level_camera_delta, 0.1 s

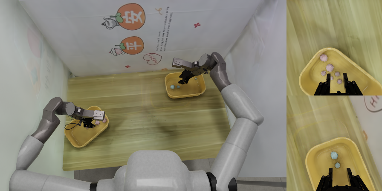R 207 1083 550, -40 91 10, 24 0 97, 33. L -298 1086 285, 29 95 -4, -15 0 -99, 29. Camera 1201, -2 92 38, 100 2 0

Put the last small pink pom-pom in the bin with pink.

R500500500500500500501 L513498501500500500502
